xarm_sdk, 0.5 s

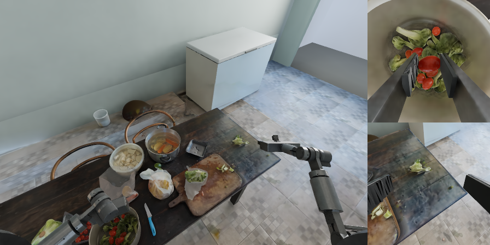R 712 -500 265, 73 1 -68, 1 -100 -1, 96. L 341 344 119, 2 2 -100, 37 -93 -1, 27. Base. Camera 61 -1 1090, 71 0 -71, 0 -100 0
right.set_servo_cartesian([711.5, -499.7, 265.2, -179.5, -47.1, 0.0])
right.set_gripper_position(850)
left.set_servo_cartesian([341.4, 344.1, 119.4, -179.3, -1.3, 21.6])
left.set_gripper_position(242)
base.move(0.0, 0.0, 0.0)

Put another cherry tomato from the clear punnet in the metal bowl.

right.set_servo_cartesian([711.5, -499.8, 265.3, -179.5, -47.1, 0.0])
left.set_servo_cartesian([350.7, 321.9, 66.8, -180.3, -1.1, 21.6])
left.set_gripper_position(236)
